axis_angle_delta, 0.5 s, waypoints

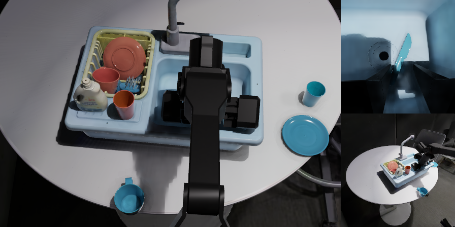R 571 -48 58, 35 -18 -92, -13 -98 14, 40. Camera 143 17 799, 50 3 -86, 4 -100 -1

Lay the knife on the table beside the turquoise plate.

position: 0.4 -1.5 -0.3; rotation: 0.50 -0.18 -0.85 6.1; gripper: 2.3
